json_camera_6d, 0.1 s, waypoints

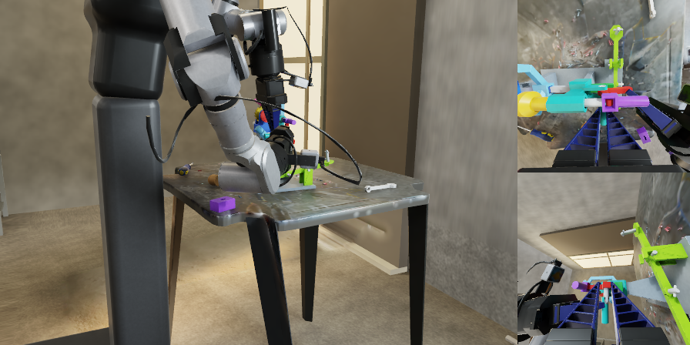R 87 -83 1244, 43 -33 84, -5 92 39, 21. L 44 -109 1272, 17 94 30, 34 23 -91, 12. Camera 325, 0 -98 -22
{"right": {"position": [0.087, -0.083, 1.244], "rotation": [0.900, 0.213, -0.380, -0.052, 0.919, 0.392], "gripper": 0.021}, "left": {"position": [0.044, -0.109, 1.272], "rotation": [0.923, -0.259, 0.283, 0.344, 0.230, -0.910], "gripper": 0.012}}

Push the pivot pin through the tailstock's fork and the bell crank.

{"right": {"position": [0.087, -0.083, 1.244], "rotation": [0.901, 0.212, -0.378, -0.053, 0.920, 0.390], "gripper": 0.021}, "left": {"position": [0.043, -0.109, 1.272], "rotation": [0.924, -0.268, 0.273, 0.338, 0.235, -0.911], "gripper": 0.000}}
